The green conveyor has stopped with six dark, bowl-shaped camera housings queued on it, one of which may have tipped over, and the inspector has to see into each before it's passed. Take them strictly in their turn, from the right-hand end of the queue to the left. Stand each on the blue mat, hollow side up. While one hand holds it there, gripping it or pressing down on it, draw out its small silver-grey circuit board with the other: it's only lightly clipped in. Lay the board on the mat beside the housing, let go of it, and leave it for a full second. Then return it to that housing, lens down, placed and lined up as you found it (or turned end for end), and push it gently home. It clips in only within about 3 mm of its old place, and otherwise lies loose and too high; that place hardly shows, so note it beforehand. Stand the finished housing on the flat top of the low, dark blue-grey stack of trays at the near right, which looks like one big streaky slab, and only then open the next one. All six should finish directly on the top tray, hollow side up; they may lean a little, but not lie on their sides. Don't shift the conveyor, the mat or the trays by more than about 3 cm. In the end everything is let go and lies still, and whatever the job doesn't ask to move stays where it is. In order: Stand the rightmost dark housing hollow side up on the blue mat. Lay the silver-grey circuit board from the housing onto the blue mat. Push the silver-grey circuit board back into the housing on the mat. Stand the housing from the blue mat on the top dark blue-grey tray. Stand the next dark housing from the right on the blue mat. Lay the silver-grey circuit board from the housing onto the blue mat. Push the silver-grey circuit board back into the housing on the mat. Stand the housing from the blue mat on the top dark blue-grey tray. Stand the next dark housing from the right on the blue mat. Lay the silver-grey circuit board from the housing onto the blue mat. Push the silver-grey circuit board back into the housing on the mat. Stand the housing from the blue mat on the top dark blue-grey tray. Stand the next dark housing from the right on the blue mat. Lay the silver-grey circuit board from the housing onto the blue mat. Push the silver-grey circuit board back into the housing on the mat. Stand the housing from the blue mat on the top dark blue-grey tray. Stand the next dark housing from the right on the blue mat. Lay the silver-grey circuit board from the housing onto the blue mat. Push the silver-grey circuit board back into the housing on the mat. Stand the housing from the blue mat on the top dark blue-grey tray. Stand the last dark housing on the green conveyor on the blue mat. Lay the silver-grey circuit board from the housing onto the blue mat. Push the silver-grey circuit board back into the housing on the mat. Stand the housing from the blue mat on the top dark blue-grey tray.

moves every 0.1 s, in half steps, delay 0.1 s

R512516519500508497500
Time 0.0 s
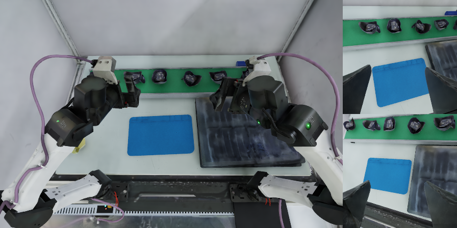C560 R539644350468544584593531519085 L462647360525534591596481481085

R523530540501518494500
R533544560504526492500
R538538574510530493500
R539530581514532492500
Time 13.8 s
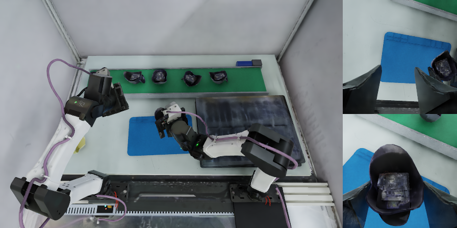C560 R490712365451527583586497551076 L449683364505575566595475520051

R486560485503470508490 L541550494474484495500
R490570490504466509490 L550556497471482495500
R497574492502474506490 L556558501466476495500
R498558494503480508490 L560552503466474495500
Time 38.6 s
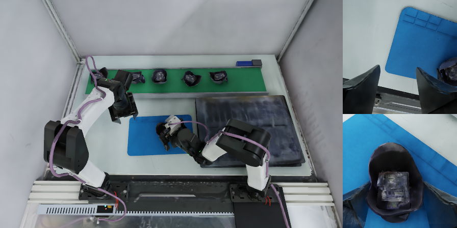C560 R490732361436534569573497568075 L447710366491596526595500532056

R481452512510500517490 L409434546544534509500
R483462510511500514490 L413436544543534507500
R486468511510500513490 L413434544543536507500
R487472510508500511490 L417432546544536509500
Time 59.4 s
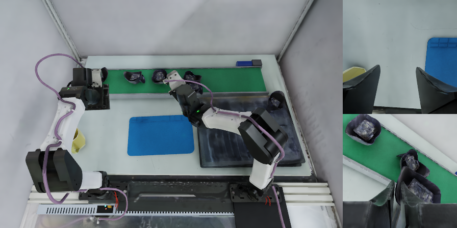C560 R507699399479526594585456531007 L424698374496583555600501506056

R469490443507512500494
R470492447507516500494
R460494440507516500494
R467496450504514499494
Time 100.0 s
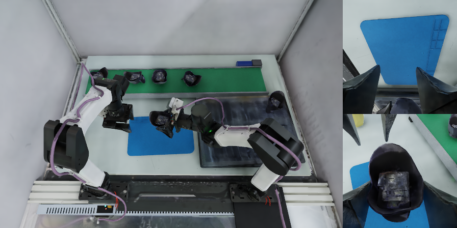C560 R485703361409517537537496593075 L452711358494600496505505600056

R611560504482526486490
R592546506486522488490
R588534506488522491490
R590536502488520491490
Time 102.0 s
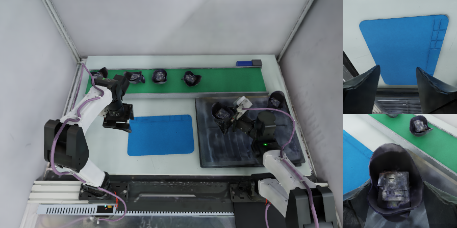C560 R549700366435517574574494566075 L452711358494600496505504600056

R583558477476510498490
R566552481477508500490
R560550477478506501490
R563546480480506503490
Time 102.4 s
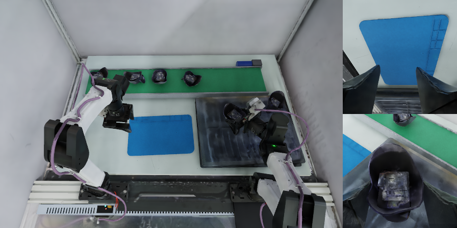C560 R562702366442519579580494560075 L452711358494600496505504600056

R578540484481510504490
R563534487484508505490
R559526488485506506490
R561518491486504505490
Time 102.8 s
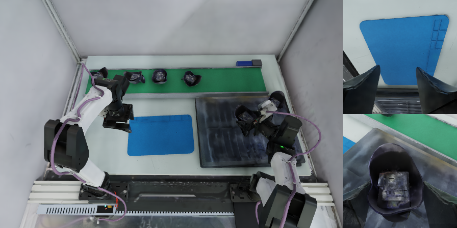C560 R574704365448521583584494554075 L452711358494600496505505600056

R578516494488508507490
R562518493488508507490
R557520489489506508490
R559520488489506508490
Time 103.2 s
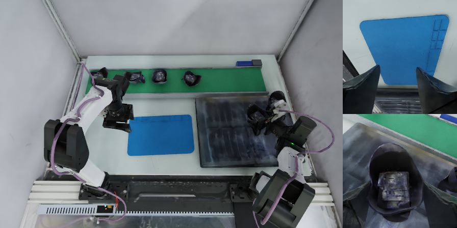C560 R586705365455522586588494547075 L452711358494600496505505600056

R577512492492508509490
R562516493490508510490
R557520492490506513490
R557520489490506513490
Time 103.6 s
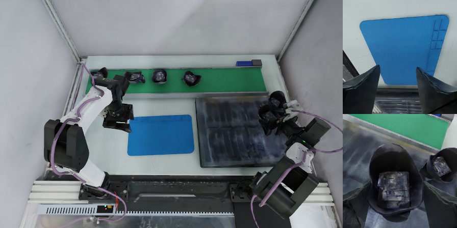C560 R599704365462523589591493541075 L452711358494600496505505600056

R577520492491512512490
R561520491491510512490
R546536491492508513490
R534546492494506515490
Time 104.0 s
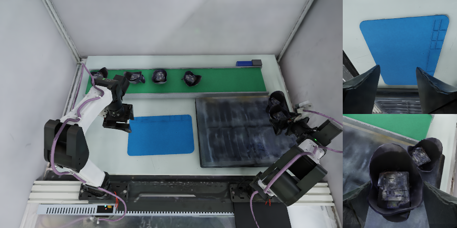C560 R610705365468524592594492535075 L452711358494600496505505600056

R537552492494508515490
R536548495496508511490
R523536498497506510490
R512536496497502510490
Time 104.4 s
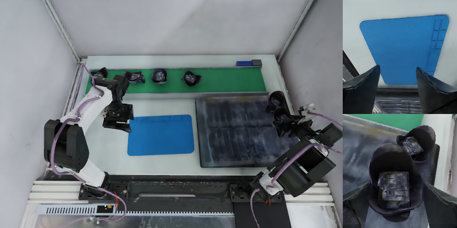C560 R617710365472524593595494530075 L452711358494600496505505600056

R501540494496502511490
R496546491495500514490
R492550489494500515490
R488554487492500516490
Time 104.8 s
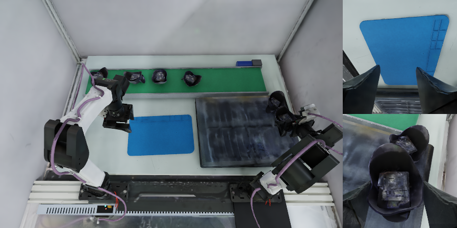C560 R619711366473523594595491529075 L452711358494600496505505600056

R485554486492500519490
R484552485492500519490
R484546485492500519490
R484540485490500517490
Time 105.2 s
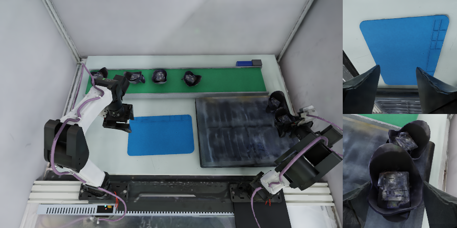C560 R619714366473523594595491529075 L452711358494600496505505600056

R484536485490500517490
R484536485492500519490
R484536485492500519490
R482536483492500519490
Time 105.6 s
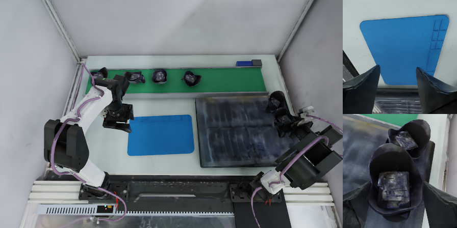C560 R619714366473523594595491529075 L452711358494600496505505600056

R484532485490500517490
R487520490494500512490
R491508494496500508490
R492506496498500507490
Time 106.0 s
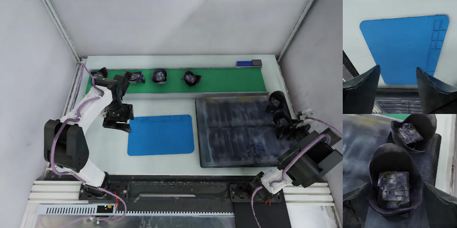C560 R618718365472524593596496529075 L452711358494600496505505600056

R495504496
R496504498
R498504497
R499504498
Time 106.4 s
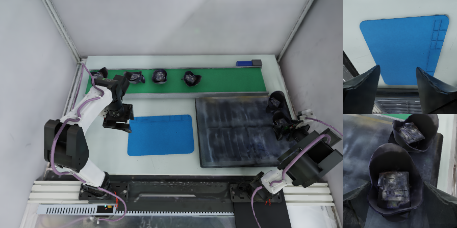C560 R617718365472524593595497530075 L452711358494600496505505600056

R499504498
R499504498
hold
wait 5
R499502498498500501514
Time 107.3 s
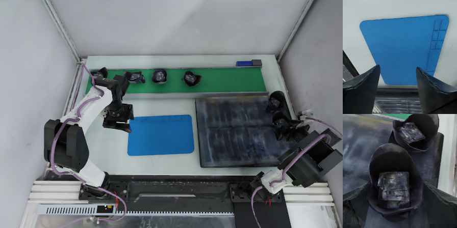C560 R617718364472524593596499530075 L452711358494600496505505600056

R499502498498500501510
R500502500500500500509
R505496504
R508492504502500493500
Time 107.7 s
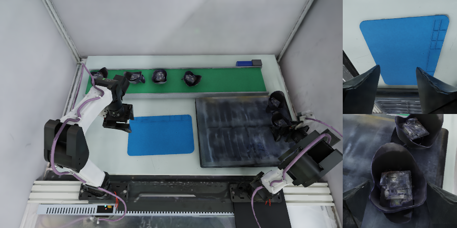C560 R616720364471525592596503529084 L452711358494600496505505600056

R508490504504500492500
R509490506504500492500
R513468490504500492500
R515446476502500493500
R506408465502508499500
R491376464502510503500
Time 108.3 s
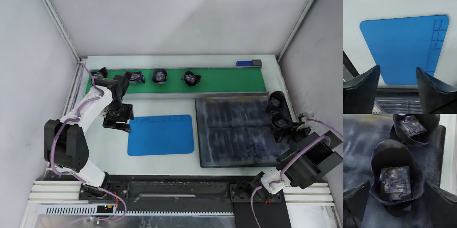C560 R618717361474526593596502527084 L452711358494600496505505600056

R454400489503510510460
R429436516499512518460
R416476538494514525463
R435500537491514524490
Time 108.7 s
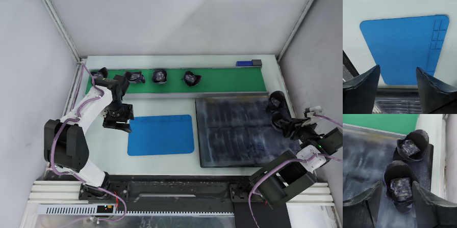C560 R612702360478523595597500523044 L452711358494600496505505600056

R454498542494522519494
R465492549497526512500
R451494557498528511500
R462488549502524506500
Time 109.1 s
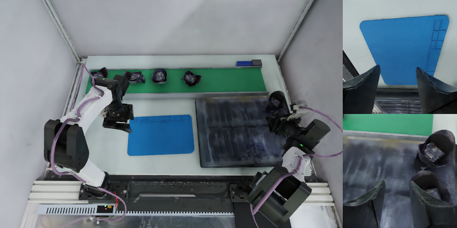C560 R599704365478526594597511520037 L452711358494600496505505600056

R472486549503530508500
R471486552503532508500
R457486560503532508500
R466484551505528506500
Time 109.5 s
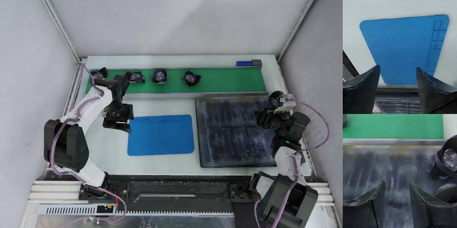C560 R587704373481528594598516515037 L452711358494600496505505600056

R474486552505532506500
R475480556508534507500
R462476566509534508500
R467466560512528506500
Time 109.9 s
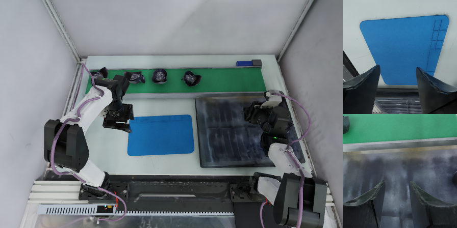C560 R579708377486532594598520507037 L452711358494600496505505600056

R473450568518532507500
R469434576520534507500
R456434584522534509500
R460438570522528509500
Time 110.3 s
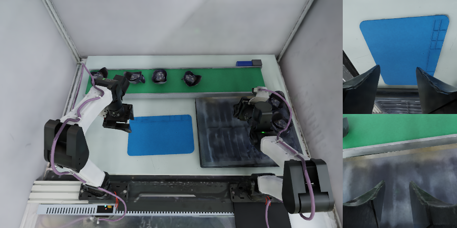C560 R570710383493536593598522499037 L452711358494600496505505600056

R465442569520530510500
R461442572520530513500
R443440581520530513500
R451444567520524513500
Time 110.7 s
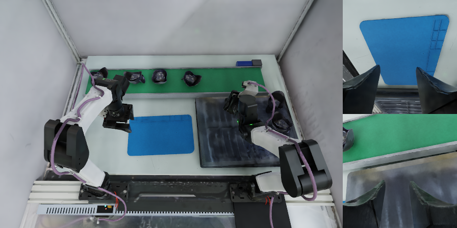C560 R562710391500536593597524491037 L452711358494600496505505600056

R454448565518528514500
R454448565518530514500
R438450574516530515500
R445456559514524512500
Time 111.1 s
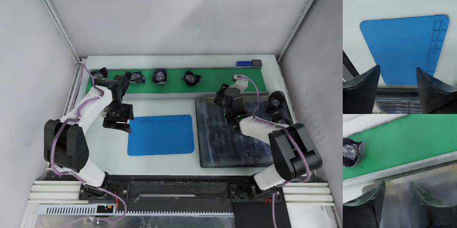C560 R553708399505534594595528484037 L452711358494600496505505600056

R451464555510524513500
R456472551508526511500
R448474554507526512500
R449478549506522511500
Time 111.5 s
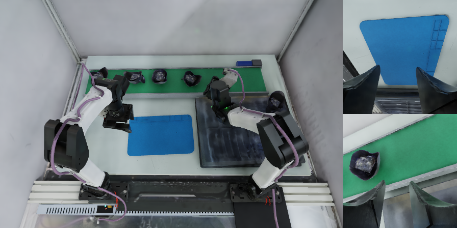C560 R543706408510532594592533479037 L452711358494600496505505600056

R470480533505520506500
R483482528506518505500
R489488526506516505500
R486490528506514505500
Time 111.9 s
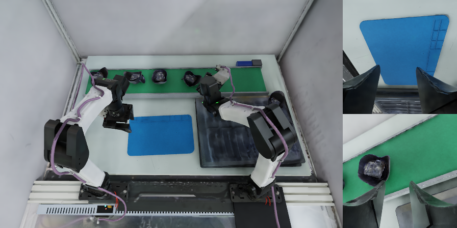C560 R538707412514534593590536473037 L452711358494600496505505600056

R483490528508512504500
R484484525508512504500
R484482522508512504500
R484478522508512504500
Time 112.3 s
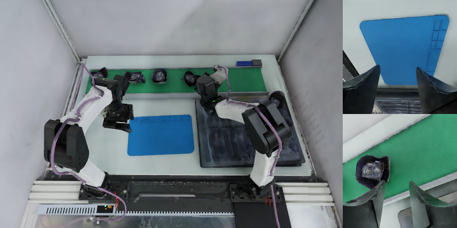C560 R536711415516535592588536471037 L452711358494600496505505600056

R484480522510510503500
R487480520508510501500
R491480514508508501500
R492474513508508501500
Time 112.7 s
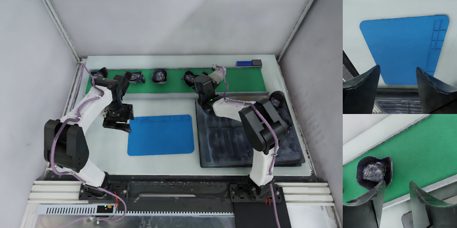C560 R535712416518535592588537469037 L452711358494600496505505600056

R491470512510508503500
R494468512510508503500
R493470510508508501500
R494474509508506501500
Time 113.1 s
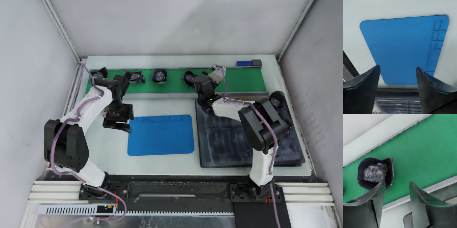C560 R534711417518534592587538469037 L452711358494600496505505600056

R498486504504504499500
hold
hold
hold
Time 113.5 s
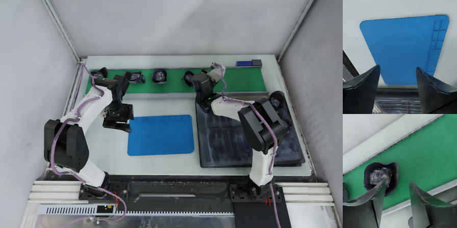C560 R534708418521532593586539468037 L452711358494600496505505600056

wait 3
R499508508496498505500
R499514516492496509500
R498522524488494514500
R495530524484492515500
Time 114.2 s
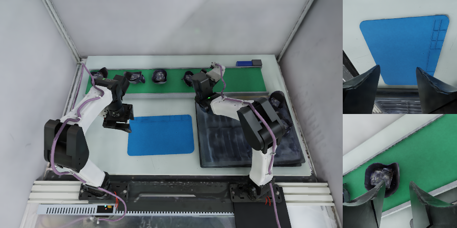C560 R533709419520532592586540468037 L452711358494600496505505600056

R498536521482492516500
R498540517480492517500
R492540513485492514500
R491538514489494508500
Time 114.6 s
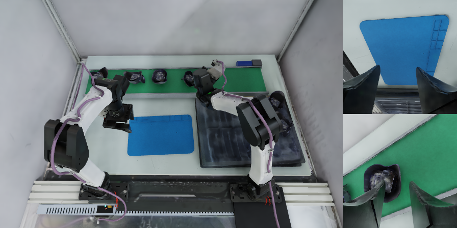C560 R533712423516539591583544466037 L452711358494600496505505600056

R492536516492494506500
R492534519495496504500
R497522512498496504500
R500508510
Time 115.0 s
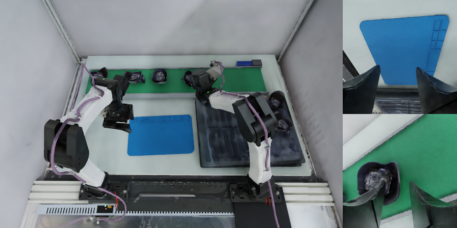C560 R531718425514543589583543466037 L452711358494600496505505600056

R500496507501498504500
R500494507502498506500
R502494509502498506500
R500494507
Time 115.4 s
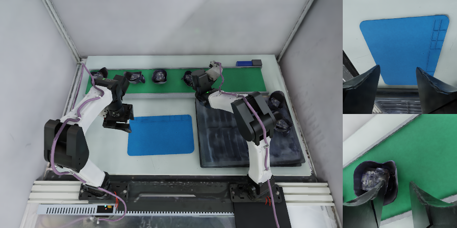C560 R531719425514544589584543466037 L452711358494600496505505600056

R502494506501498504463
R501494504502498503463
R498494504502498503477
R500498500500498500494
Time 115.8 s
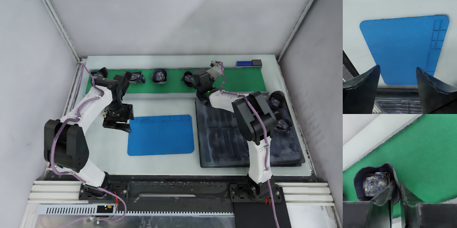C560 R531719426512543589583545466006 L452711358494600496505505600056

R502500499499500498494
R500500497500500497494
R500486497
R502472499
R502458499
R500444497
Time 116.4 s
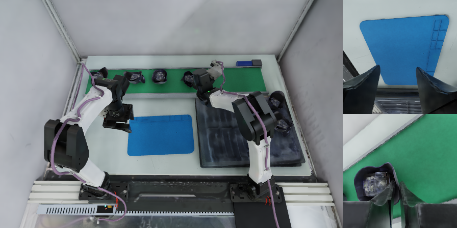C560 R531719426512544589583545467006 L452711358494600496505505600056

R500446497
R502452496
R502458496
R502464496
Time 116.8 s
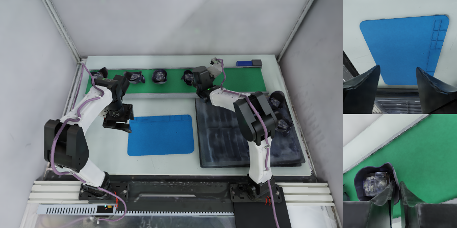C560 R531716426512545589583545466006 L452711358494600496505505600056

R500464497
R500464497
R500464500
R500472500
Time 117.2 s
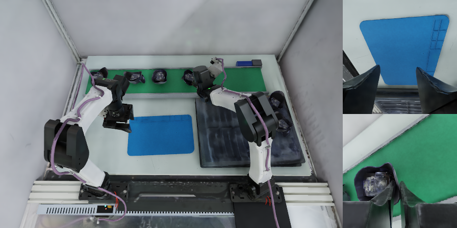C560 R531715426512545589583545466006 L452711358494600496505505600056

R501486502
R502502499
R503510498
R504510499
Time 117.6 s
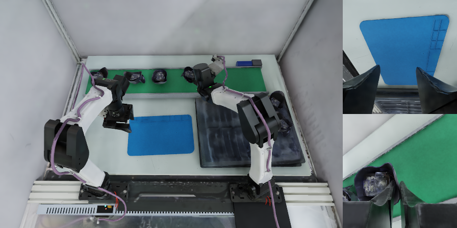C560 R531711426512543590583546467006 L452711358494600496505505600056

R504508499
R503508500
R500508500
R500508500
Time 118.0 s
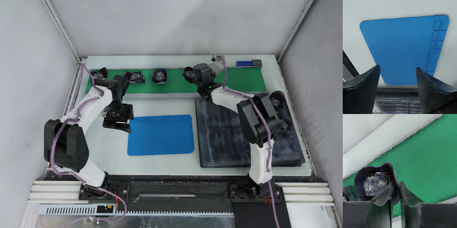C560 R531711426513543589583545467006 L452711358494600496505505600056

R500508500
R500508500
R500508500
R489498488498488501494
R478488477498476501494
R461490459498460501494
R448488441498446501494
R439486436502440503494
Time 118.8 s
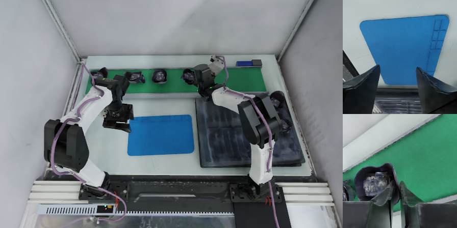C560 R530712423506545589586543472006 L452711358494600496505505600056

R432484436504436505494
R427486437506434505494
R424490432505432506494
R421490429505430506494
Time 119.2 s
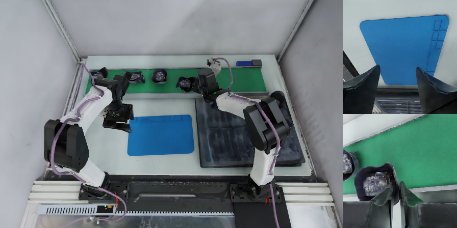C560 R524712415484546587590543494006 L452711358494600496505505600056

R420488428505428506494
R419486426508428507494
R421486422508428507494
R421488419505428506494
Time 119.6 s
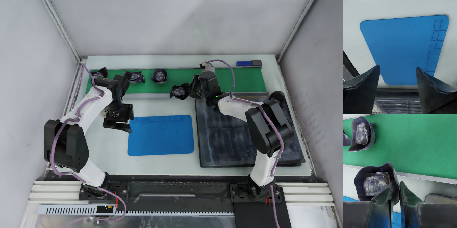C560 R514713406457547577587543522006 L452711358494600496505505600056

R422488416505428506494
R423488415505428506494
R428492411502428506494
R430494407502428506494
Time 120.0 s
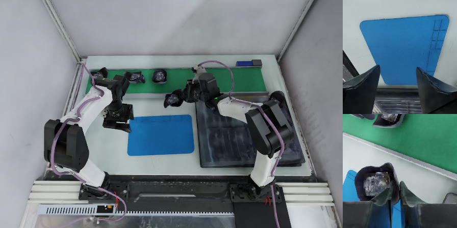C560 R507712399439546565579543544006 L452711358494600496505505600056

R432498406501428504494
R432498406498428504494
R433500408498428504494
R434498412498428504494
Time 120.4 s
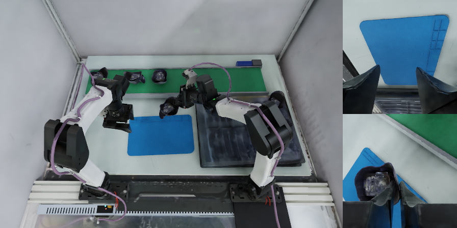C560 R499712388423545545563543565006 L452711358494600496505505600056

R434506412497428502494
R438516409493428500494
R440518405491428502494
R445520404491430502494
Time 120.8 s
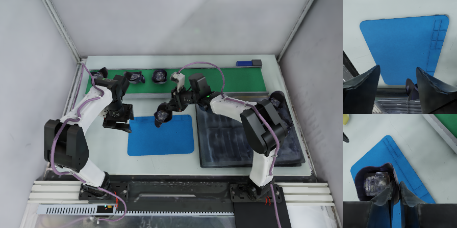C560 R490711380413545522542541581006 L452711358494600496505505600056

R448522404491430502494
R452532406490428500494
R457540410488430501494
R473536425488446501494
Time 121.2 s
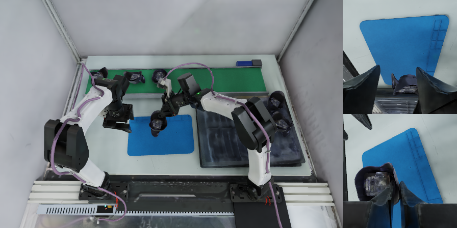C560 R481713371411546497518540590006 L452711358494600496505505600056

R491544434486450501494
R499542446487454502494
R497538457488454504494
R502534456485462504494
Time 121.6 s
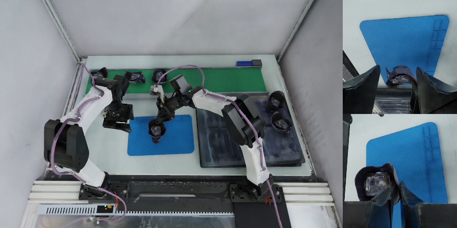C560 R478720367415548480500539592006 L452711358494600496505505600056

R506528455482470503494
R505522456482478506494
R502516463483482508494
R500516467483484508494
